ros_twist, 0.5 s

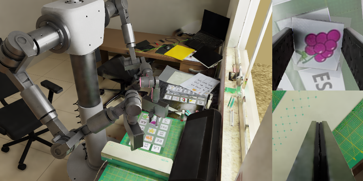R 414 -254 139, 1 0 -100, 65 -76 0, 0. L 416 80 24, -1 1 -100, -98 22 1, 43. Base. Camera 687 -889 957, -31 76 -56, 93 38 0

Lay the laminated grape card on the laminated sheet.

right_twist: {linear: {x: 0.000, y: 0.000, z: 0.000}, angular: {x: 0.00, y: 0.00, z: 0.00}}
right_gripper: {position: 0.000}
left_twist: {linear: {x: 0.001, y: -0.001, z: -0.007}, angular: {x: 0.00, y: -0.02, z: 0.02}}
left_gripper: {position: 0.041}
cmd_vel: {linear: {x: 0.000, y: 0.000}, angular: {z: 0.000}}
